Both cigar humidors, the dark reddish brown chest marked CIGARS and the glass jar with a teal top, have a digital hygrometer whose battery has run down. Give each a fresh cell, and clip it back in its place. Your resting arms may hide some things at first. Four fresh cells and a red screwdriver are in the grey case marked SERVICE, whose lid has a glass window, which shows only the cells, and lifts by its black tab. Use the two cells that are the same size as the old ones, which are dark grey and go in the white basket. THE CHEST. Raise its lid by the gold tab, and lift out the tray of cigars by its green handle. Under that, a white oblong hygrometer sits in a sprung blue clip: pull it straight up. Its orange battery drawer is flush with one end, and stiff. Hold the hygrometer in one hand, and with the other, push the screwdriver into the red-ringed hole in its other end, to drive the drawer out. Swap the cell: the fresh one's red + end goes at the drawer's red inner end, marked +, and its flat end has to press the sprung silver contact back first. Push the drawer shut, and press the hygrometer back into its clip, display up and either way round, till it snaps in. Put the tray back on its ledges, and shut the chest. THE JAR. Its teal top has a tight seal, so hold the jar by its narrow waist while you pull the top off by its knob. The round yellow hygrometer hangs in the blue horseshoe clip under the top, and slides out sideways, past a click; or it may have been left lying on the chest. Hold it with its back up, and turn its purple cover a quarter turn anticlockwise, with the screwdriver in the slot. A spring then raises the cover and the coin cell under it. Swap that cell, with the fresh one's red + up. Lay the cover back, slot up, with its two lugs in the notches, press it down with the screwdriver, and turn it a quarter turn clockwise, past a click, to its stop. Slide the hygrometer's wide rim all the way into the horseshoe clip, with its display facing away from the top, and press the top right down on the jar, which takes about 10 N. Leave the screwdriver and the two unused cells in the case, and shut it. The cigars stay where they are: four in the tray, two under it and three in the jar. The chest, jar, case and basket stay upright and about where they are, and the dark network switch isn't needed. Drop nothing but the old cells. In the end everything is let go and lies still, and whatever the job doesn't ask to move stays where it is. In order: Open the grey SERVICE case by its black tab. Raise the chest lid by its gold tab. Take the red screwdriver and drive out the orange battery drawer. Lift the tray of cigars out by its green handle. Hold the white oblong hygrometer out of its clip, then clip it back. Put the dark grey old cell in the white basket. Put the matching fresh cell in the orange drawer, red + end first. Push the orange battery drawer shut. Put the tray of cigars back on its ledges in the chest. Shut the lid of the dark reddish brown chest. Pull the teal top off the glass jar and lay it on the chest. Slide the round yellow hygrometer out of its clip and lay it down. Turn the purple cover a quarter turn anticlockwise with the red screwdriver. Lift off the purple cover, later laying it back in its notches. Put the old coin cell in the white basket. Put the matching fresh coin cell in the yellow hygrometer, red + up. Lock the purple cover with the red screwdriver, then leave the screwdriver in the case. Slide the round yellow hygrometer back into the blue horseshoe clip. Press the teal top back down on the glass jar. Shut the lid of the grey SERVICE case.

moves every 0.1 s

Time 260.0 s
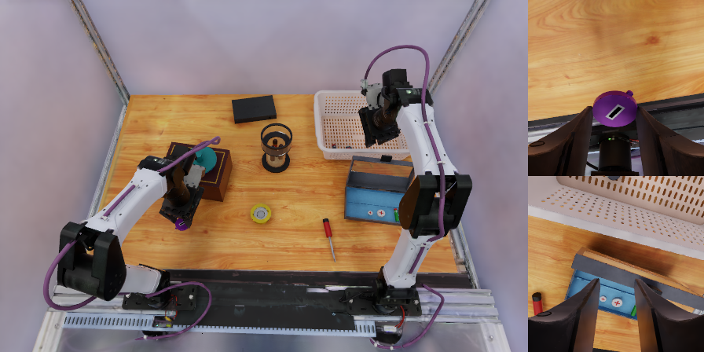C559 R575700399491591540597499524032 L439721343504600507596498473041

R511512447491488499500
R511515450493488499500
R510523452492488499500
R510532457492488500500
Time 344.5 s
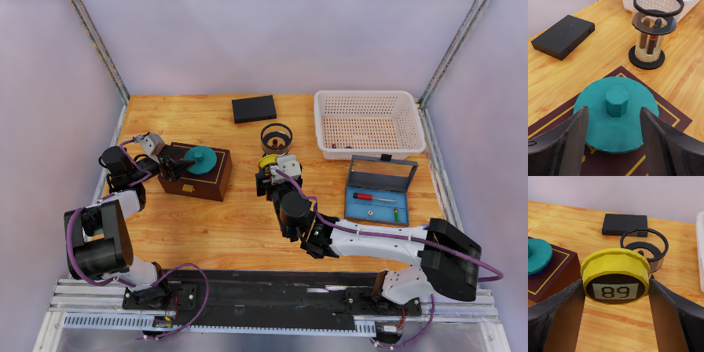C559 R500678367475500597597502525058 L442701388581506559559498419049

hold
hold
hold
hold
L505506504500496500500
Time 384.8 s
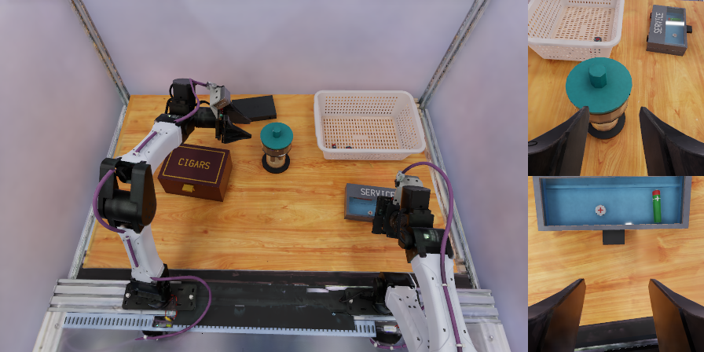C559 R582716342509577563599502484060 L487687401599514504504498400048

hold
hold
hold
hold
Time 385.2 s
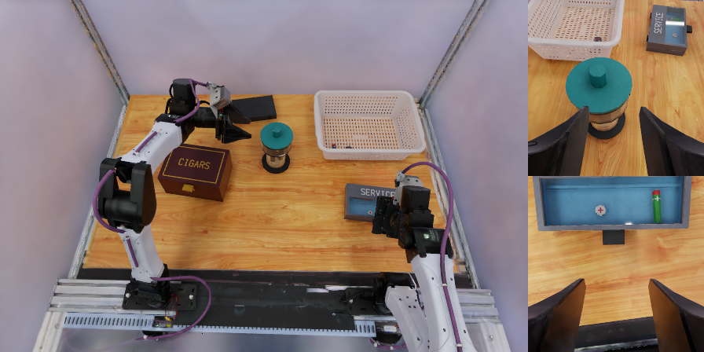C559 R582716342509577563599502484060 L487687401599514504504498400048

hold
hold
hold
hold
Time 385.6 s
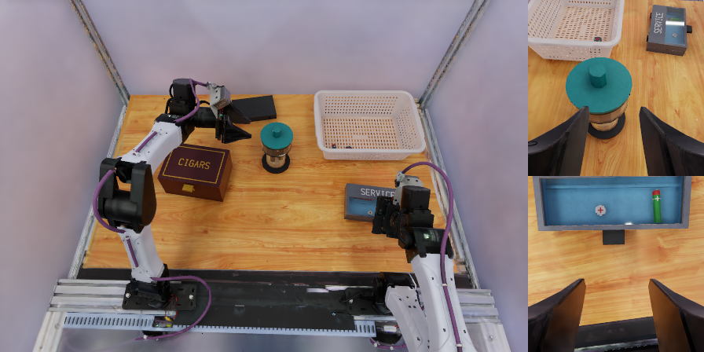C559 R582716342509577563599502484060 L487687401599514504504498400048

hold
hold
hold
hold
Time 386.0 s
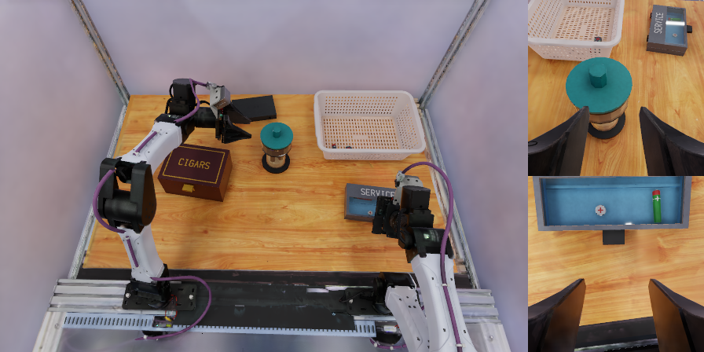C559 R582716342509577563599502484060 L487687401599514504504498400048

done
